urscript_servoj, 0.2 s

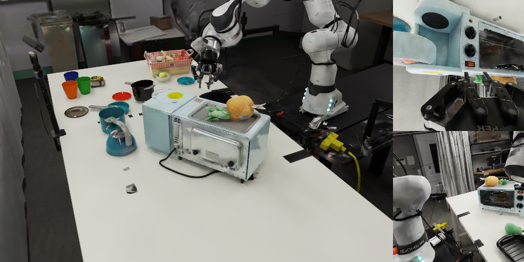R joints 75 -43 -100 -131 38 148 -115, 578 -139 222, 60 64 -47, -74 67 -4, 32. Camera 1343 932 811, -48 -71 -52, -83 56 0
servoj([1.3029, -0.7562, -1.7407, -2.2879, 0.6546, 2.5906, -2.0016])
rq_move(163)

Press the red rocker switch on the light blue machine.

servoj([1.2838, -0.7146, -1.7298, -2.3121, 0.6453, 2.5575, -1.9718])
rq_move(42)
